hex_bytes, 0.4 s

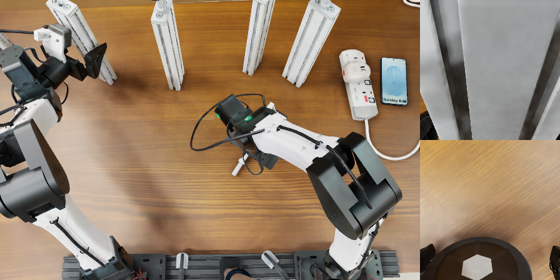R 110 895 274, 17 97 19, 81 -3 -59, 88. L -310 735 497, 49 19 85, 87 -2 -49, 93. Camera 911, -2 95 31, 100 2 0

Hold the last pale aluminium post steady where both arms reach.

7F67EE7F88077EA7EF1087FE80E80A800800800000
